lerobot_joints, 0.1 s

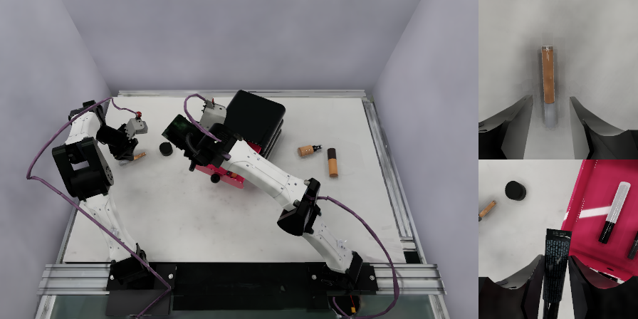R joints 62 135 152 -76 35 66, 317 128 247, 71 12 -70, -14 -94 -30, 23. L joints 20 130 105 -64 30 83, 430 415 49, 20 -45 -87, -89 -45 3, 41. Camera -147 7 965, 51 0 -86, 0 -100 0
{"right_j1.pos": 61.6, "right_j2.pos": 134.6, "right_j3.pos": 152.5, "right_j4.pos": -76.4, "right_j5.pos": 34.8, "right_j6.pos": 66.4, "right_grip.pos": 26, "left_j1.pos": 20.4, "left_j2.pos": 129.9, "left_j3.pos": 105.5, "left_j4.pos": -64.3, "left_j5.pos": 29.5, "left_j6.pos": 83.0, "left_grip.pos": 46}

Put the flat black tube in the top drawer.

{"right_j1.pos": 59.3, "right_j2.pos": 134.9, "right_j3.pos": 151.7, "right_j4.pos": -84.6, "right_j5.pos": 41.4, "right_j6.pos": 75.1, "right_grip.pos": 0, "left_j1.pos": 20.4, "left_j2.pos": 129.9, "left_j3.pos": 105.5, "left_j4.pos": -64.3, "left_j5.pos": 29.5, "left_j6.pos": 83.0, "left_grip.pos": 47}
